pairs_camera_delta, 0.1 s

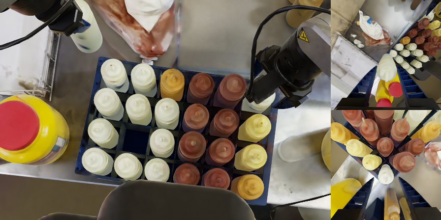R 225 -44 1006, -21 33 92, -58 -80 15, 72. L -162 -175 819, 22 5 98, 57 80 -17, 55. Camera 1169, 0 -19 -98

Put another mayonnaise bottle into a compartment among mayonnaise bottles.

R: position x=+0 y=+7 z=+27 rotation rx=-0.3 ry=+0.0 rz=+0.0 grip=-1 | L: position x=+0 y=+0 z=+0 grip=-14
